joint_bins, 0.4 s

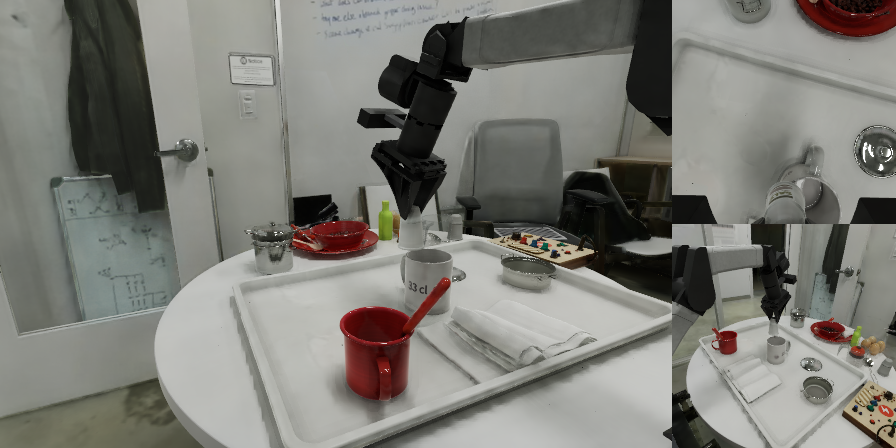R joints 10 133 136 -67 0 0, 502 88 184, 42 7 -90, 17 -99 0, 31. Camera 51 482 316, 85 -46 -25, -49 -87 -3

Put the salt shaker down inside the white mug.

124 123 117 131 127 127 0
